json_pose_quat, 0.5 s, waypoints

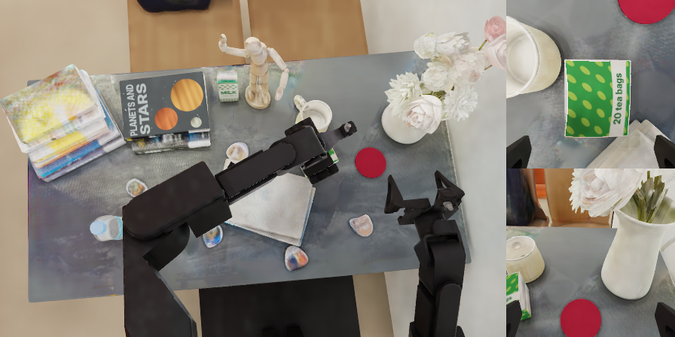R 385 -285 215, 93 0 -36, 0 -100 0, 99. L 478 -91 135, 10 -27 -96, -93 -36 0, 91. Camera 315 70 1002, 16 -2 -99, -10 -100 0
{"right": {"position": [0.385, -0.285, 0.215], "rotation": [0.002, 0.826, -0.001, 0.564], "gripper": 0.099}, "left": {"position": [0.478, -0.091, 0.135], "rotation": [0.080, 0.815, -0.562, 0.120], "gripper": 0.091}}

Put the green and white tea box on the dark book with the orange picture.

{"left": {"position": [0.474, -0.097, 0.129], "rotation": [0.077, 0.813, -0.564, 0.119], "gripper": 0.090}}
